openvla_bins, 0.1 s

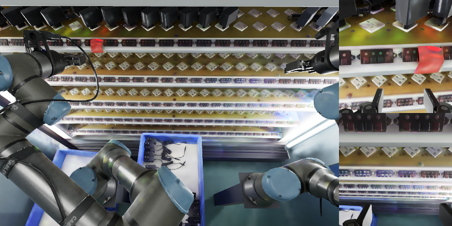R 486 -160 688, -1 -1 100, 100 -1 1, 88. L -349 -211 677, 14 -43 89, 99 8 -11, 56. Camera 956, -1 -48 -88

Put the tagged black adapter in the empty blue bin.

128 128 128 128 128 128 255 132 121 125 141 133 131 162
